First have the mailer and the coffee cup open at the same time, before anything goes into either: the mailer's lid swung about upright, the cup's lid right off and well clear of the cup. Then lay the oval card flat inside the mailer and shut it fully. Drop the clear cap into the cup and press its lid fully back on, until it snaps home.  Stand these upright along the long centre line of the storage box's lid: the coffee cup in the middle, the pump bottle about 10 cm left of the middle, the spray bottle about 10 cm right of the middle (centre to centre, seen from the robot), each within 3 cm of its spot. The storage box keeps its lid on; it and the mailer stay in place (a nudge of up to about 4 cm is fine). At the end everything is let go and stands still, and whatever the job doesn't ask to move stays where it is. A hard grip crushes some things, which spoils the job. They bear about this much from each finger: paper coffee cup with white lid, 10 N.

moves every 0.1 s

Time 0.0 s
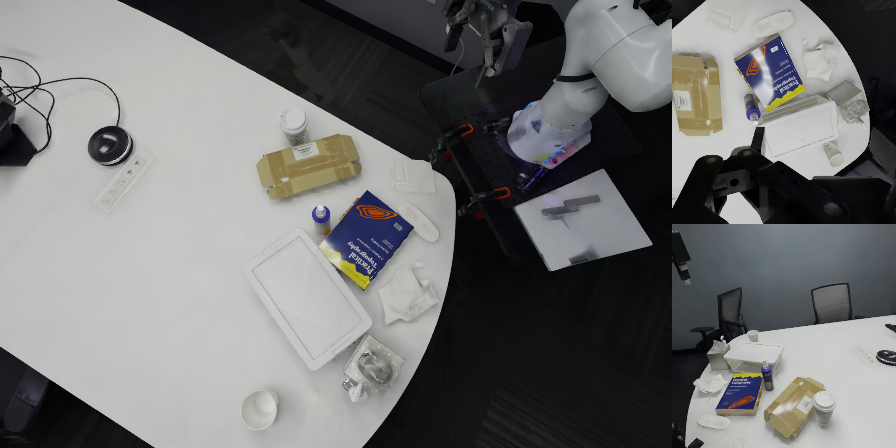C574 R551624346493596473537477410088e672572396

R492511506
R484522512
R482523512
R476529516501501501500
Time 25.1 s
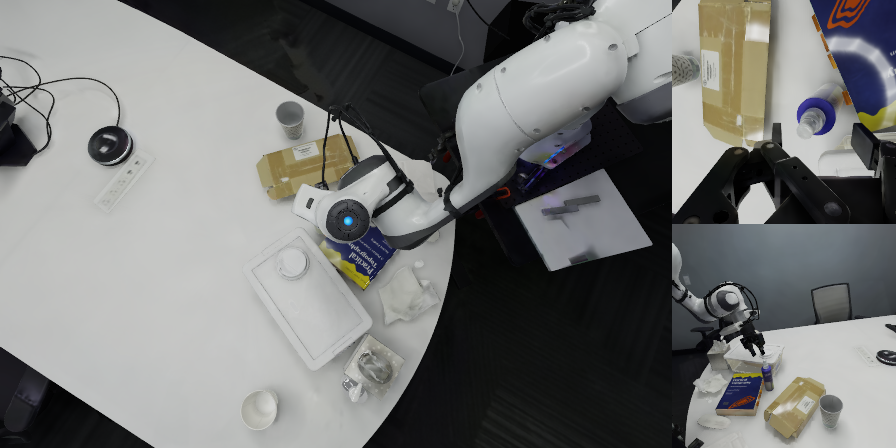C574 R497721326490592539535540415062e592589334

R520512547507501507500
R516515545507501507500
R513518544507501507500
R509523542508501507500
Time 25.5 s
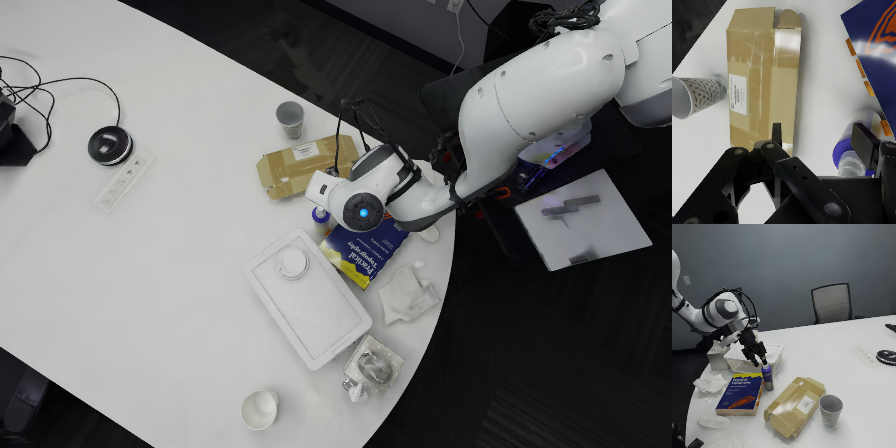C574 R502726339487587547531549418062e593589332

R506528540509501507500
R504531538510501507500
R502535534509500507500
R499535529507499506500
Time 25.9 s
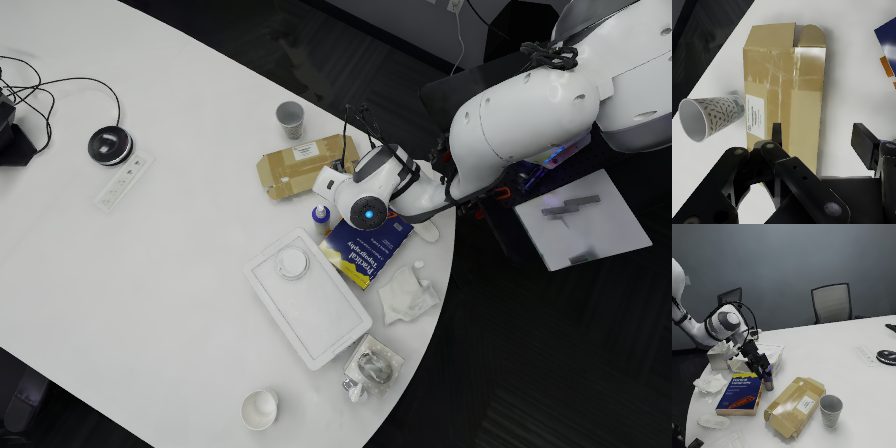C574 R504736351486582556526557422062e592596327

R498533525505499506500
R496527520504498505500
R494521515503498505500
R492516509503498504500
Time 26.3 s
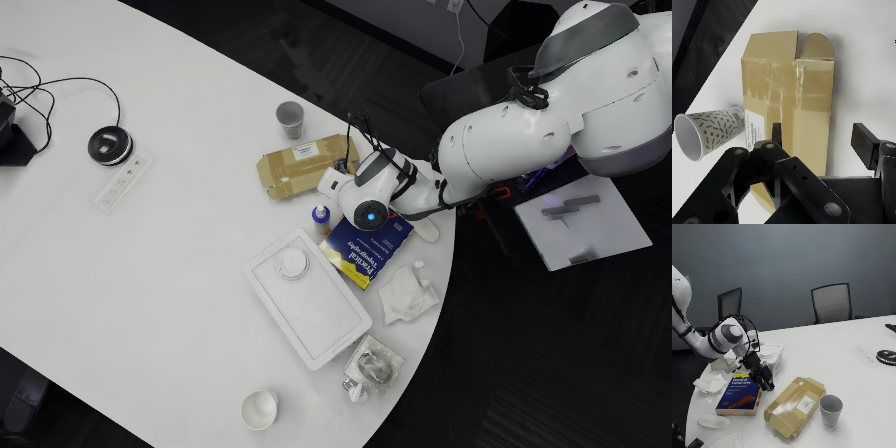C574 R505746357485579560524561425062e589604322

R492512506502498504500
R492509504501498504500
R493508503501497503500
R493507503500497503500
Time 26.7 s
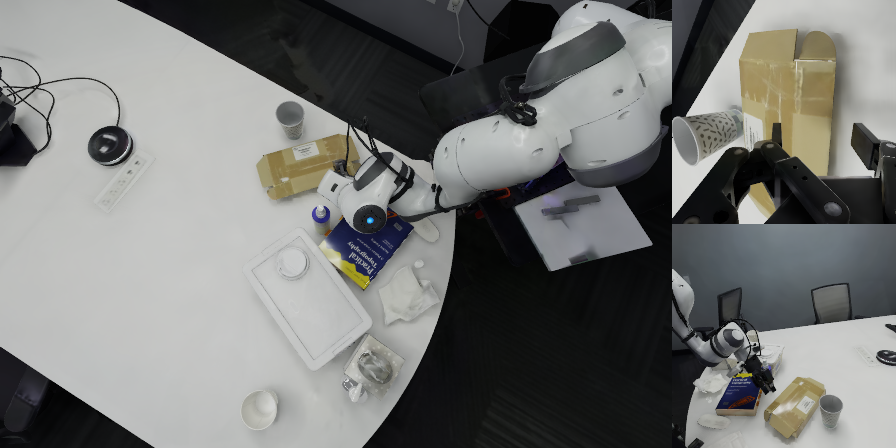C574 R504750358485577562523563426062e588608320

R494507503500498503500
R494507503500498503500
R494506503500498503500
R494503501499498503500
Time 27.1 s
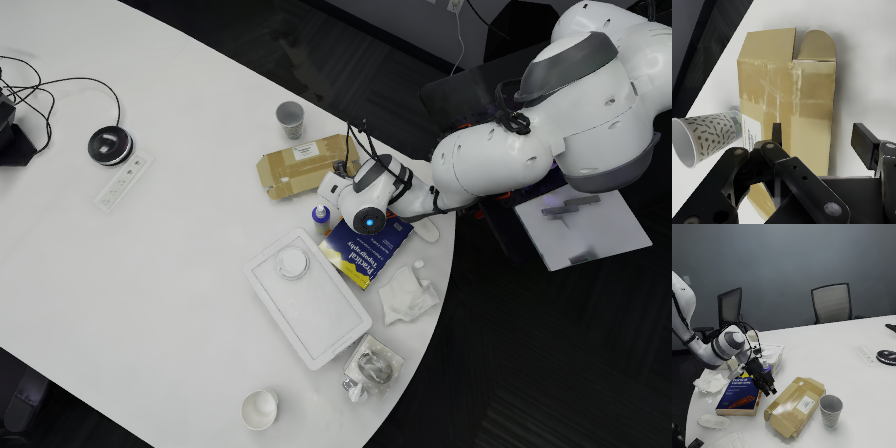C574 R504752359484576563522565427062e587611319

R495501500499498502500
R495499500499498502500
R496498500499498502500
R496498500499498502500
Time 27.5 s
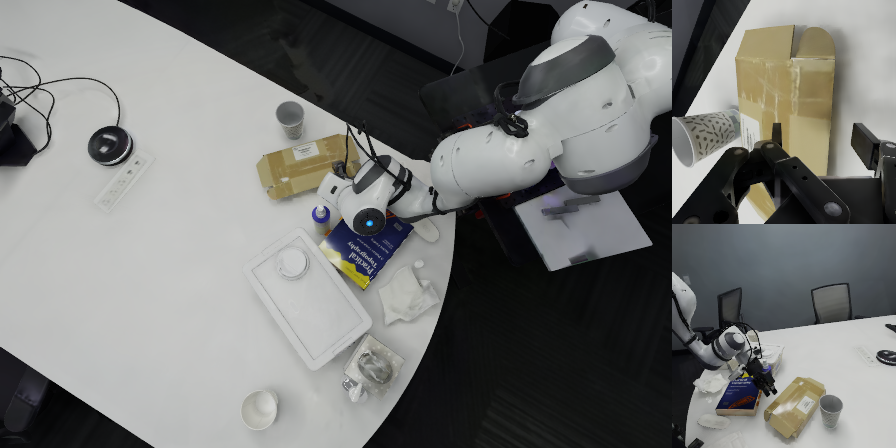C574 R503753359483576562522565427062e587612319

R497498501
R498497502
R501498502
R502498501
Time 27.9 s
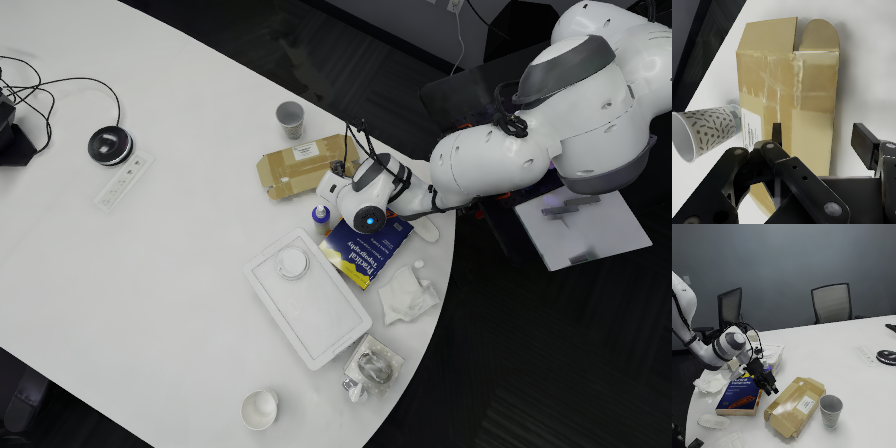C574 R502752359481576562522564427062e587612319

R503499500
R503499499
R502499499
hold
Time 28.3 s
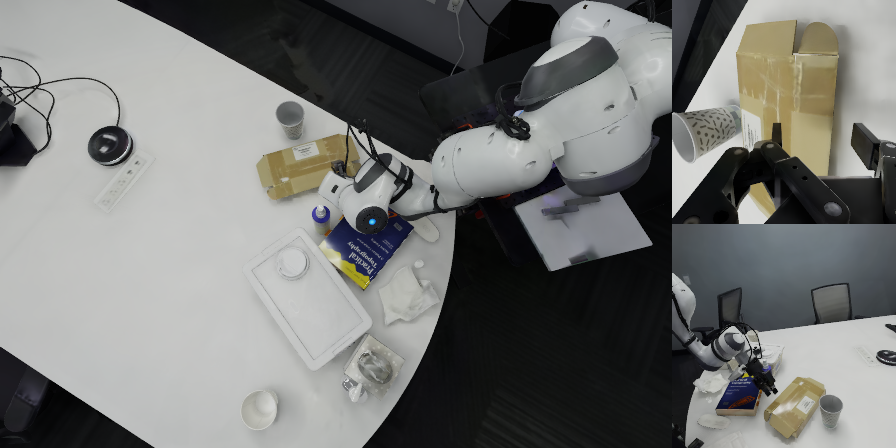C574 R503752359481576562522565427062e588612318

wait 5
R499508507
R498516515
R496522520
R493527523
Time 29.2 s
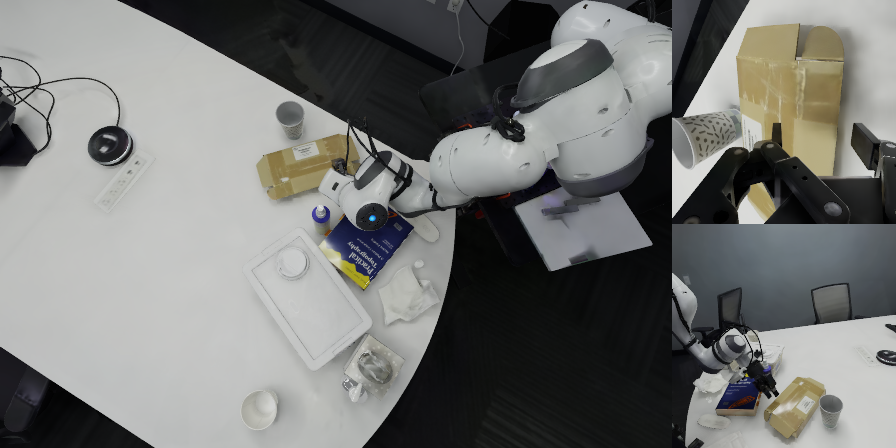C574 R503755362481576562522565427062e586613318

R491529523
R489529520
R489522512
R490516505
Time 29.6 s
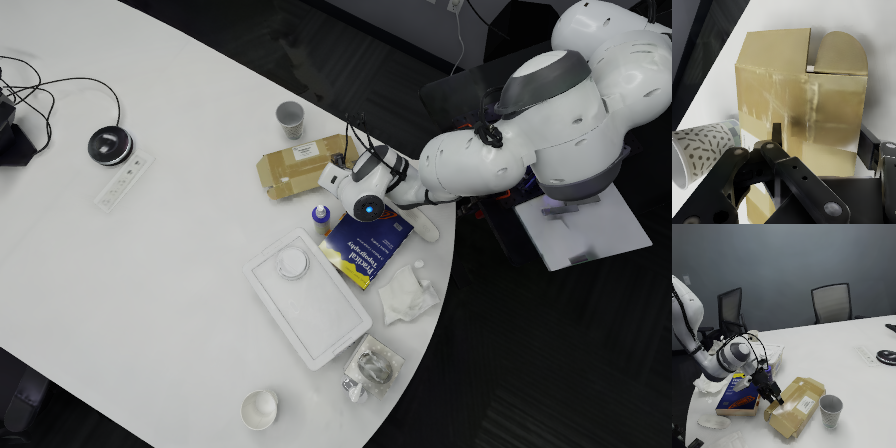C574 R502760369481576562522565427062e583618319

R492501500
R493488497
R495474499
R497462502
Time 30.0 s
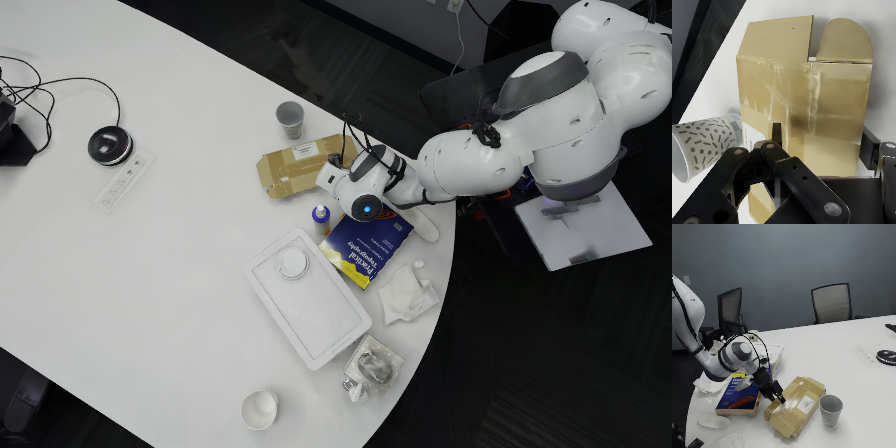C574 R500759369480576562522565427062e583618319

R499453506
R504448510
R507447515499500496500
R508448518499500495500
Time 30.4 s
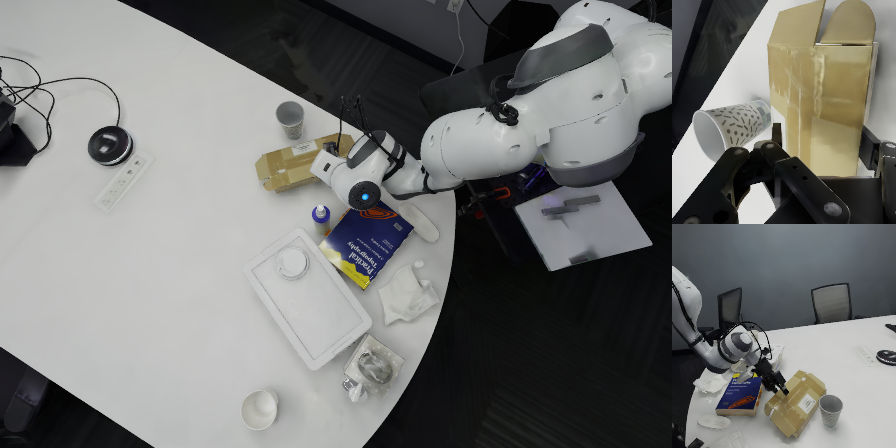C574 R496746371478576561520565426062e584610323

R508452522498500494500
R507454524497500494500
R505459528492500492500
R504463531489500491500
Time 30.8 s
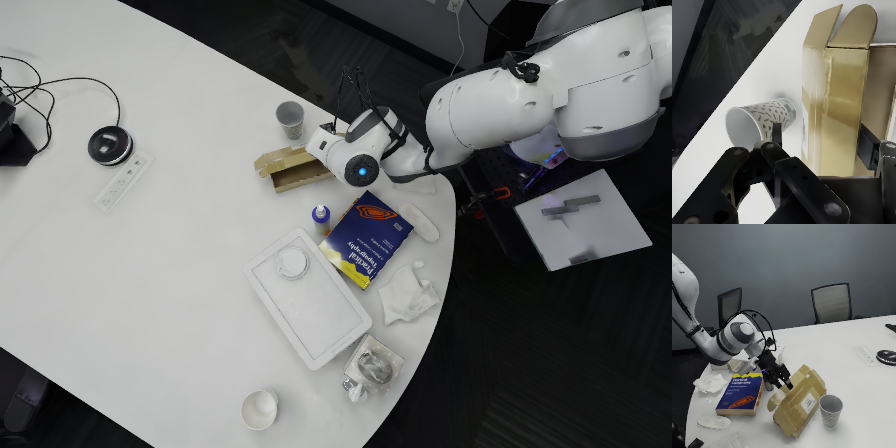C574 R495735379479578559521562424062e585599330

R501468535485500491500
R499472535483499491500
R497479534481499492500
R495485532481498492500
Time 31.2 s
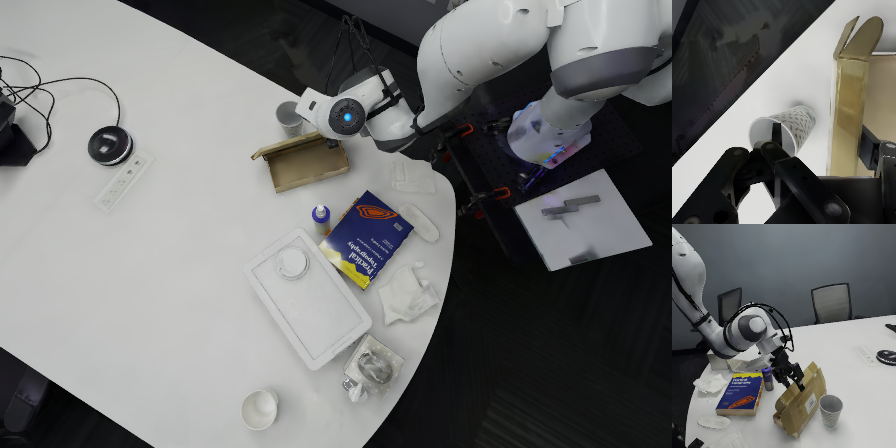C574 R493728392485586548524551417062e582590346

R498490518485498494500
R496495515487498495500
R495499511488498496500
R494503510488498496500
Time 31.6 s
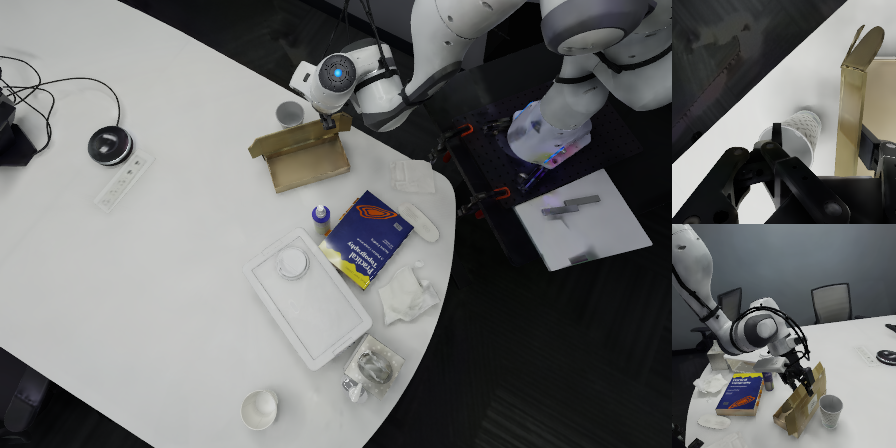C574 R492727400489592538525540412062e580587360

R494502508491498497500
R494501508492498497500
R495501506493498497500
R496501504493498497500
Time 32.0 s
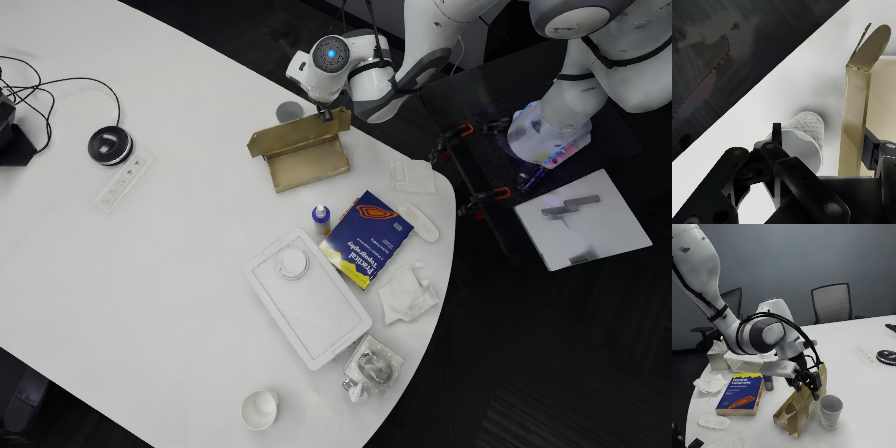C574 R490728404490594533526534410062e578587366

R497501504493498497500
R497502504494498497500
R498502504494498497500
R498502504494499497500
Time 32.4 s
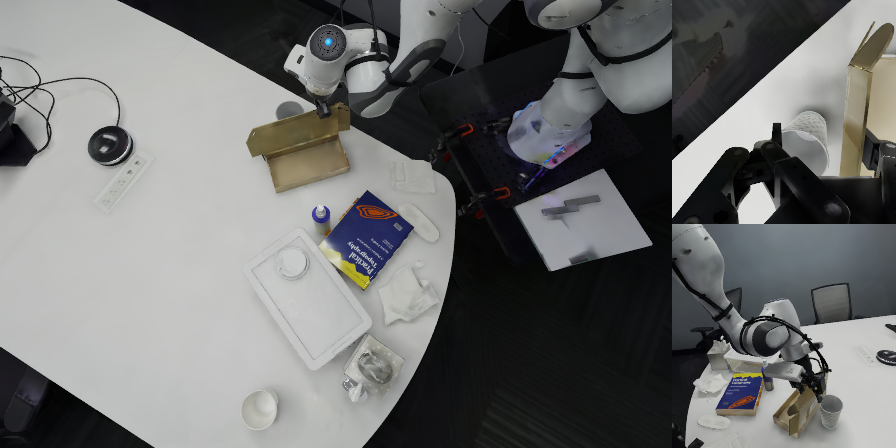C574 R489728407490595529527530409062e577588370

R498502503495499497500
R499502501496499497500
R500502498497499497500
R501502496497498497500
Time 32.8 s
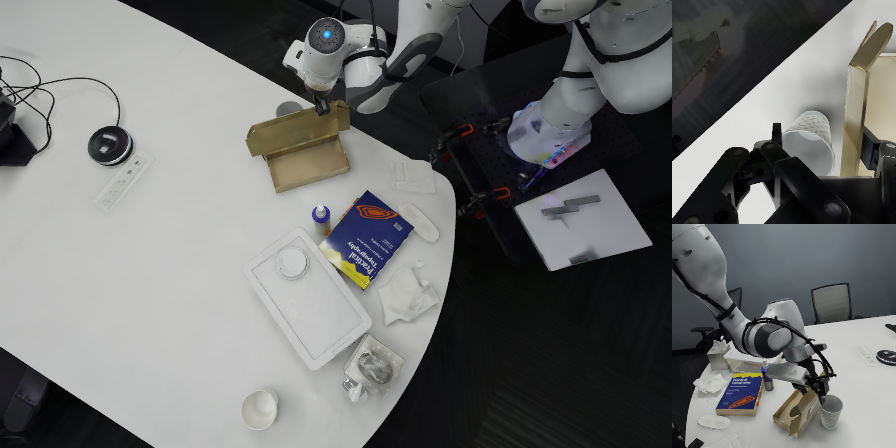C574 R488728409490596527526529408062e577588372

R501502495497498497500
R501502495497499497500
R501502496497499497500
R501501498498499497500
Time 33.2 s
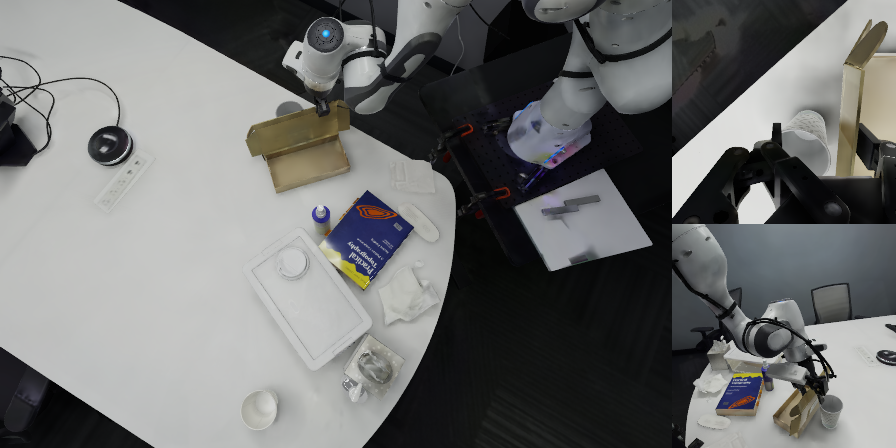C574 R488729408491596525527527408062e577588372

hold
hold
hold
hold
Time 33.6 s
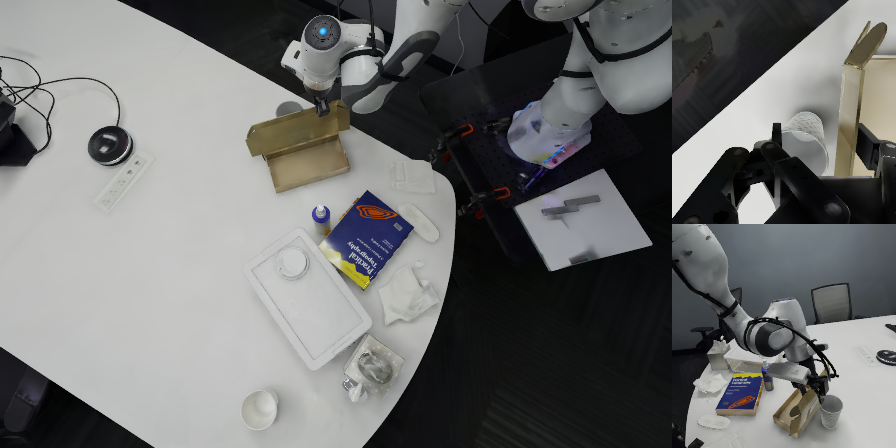C574 R488729408492597524528526408062e577588373

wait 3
R505489493
R510477487
R520473476499504500517
R530471468498509501517
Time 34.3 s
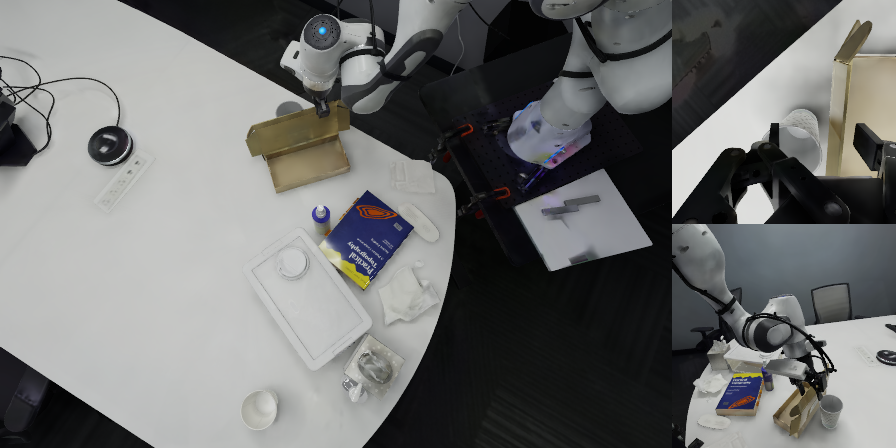C574 R489726404493597524528525407070e579586372

R535475469498511501514
R541483468498512501505
R544490468498513501500
R547495467498514501500
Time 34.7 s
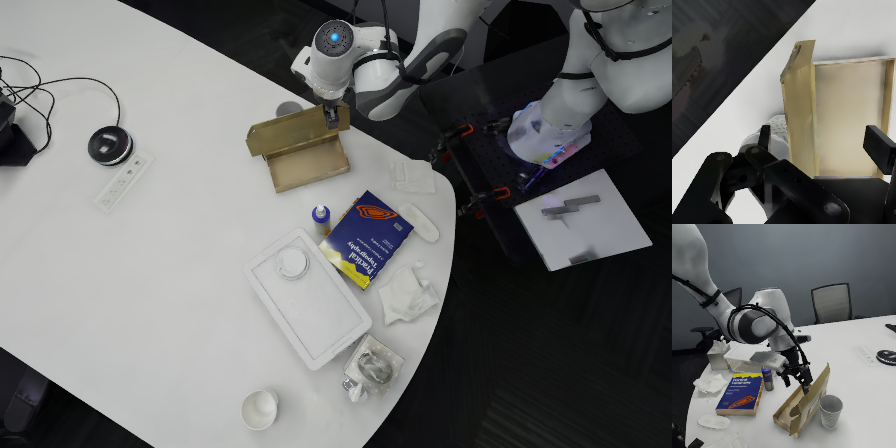C574 R497723394495598522519522404079e585580369

R538495475499511501500
R537498476499510502500
R537500475499510503500
R540503472499510503500
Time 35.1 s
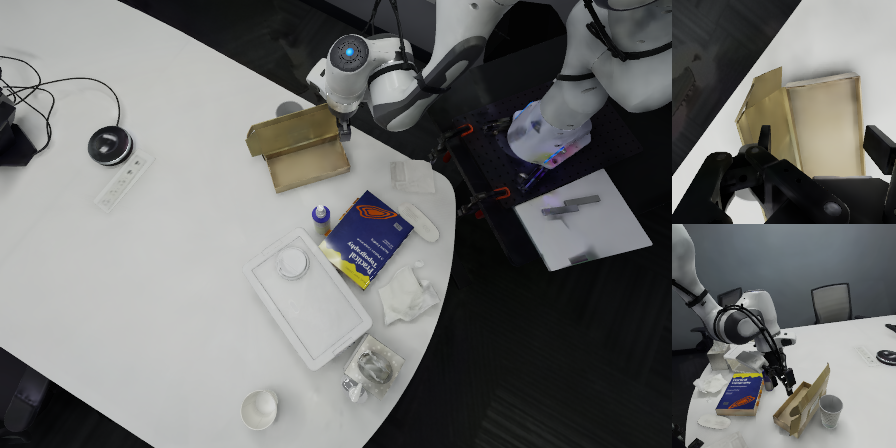C574 R507724386499598520510520403079e589577366

R532501477500508504500
R531503476499510504500
R532504475498513505500
R534506473497515505500
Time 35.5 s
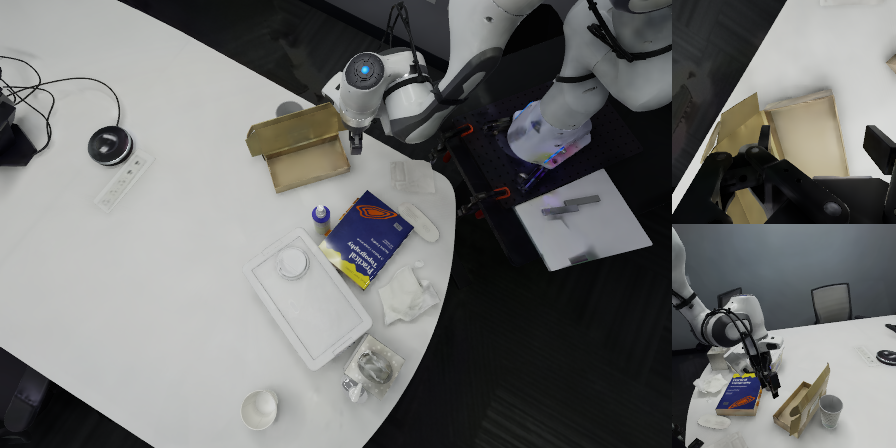C574 R516727378501598519501519402079e592576364

R536508470497516505500
R537510468496517505500
R538511467496518505500
R529507475497514505500
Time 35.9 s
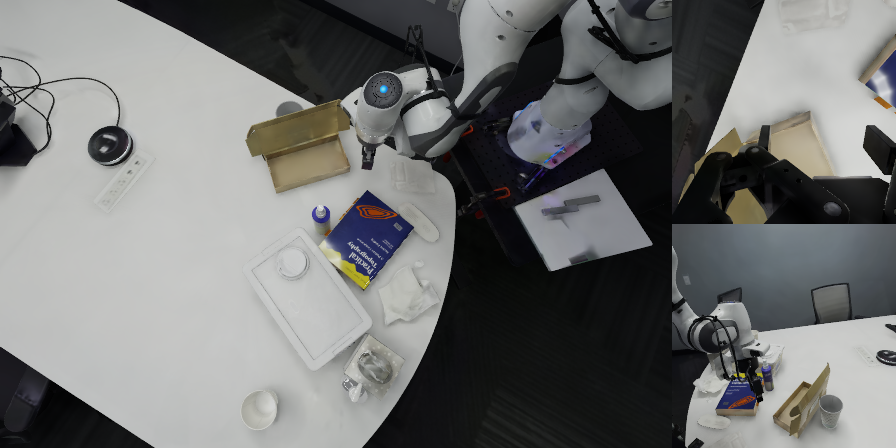C574 R525732369502599517487517402079e593576360

R529507475497513504500
R530509473496514504500
R533512470496515504500
R527509475497512504500
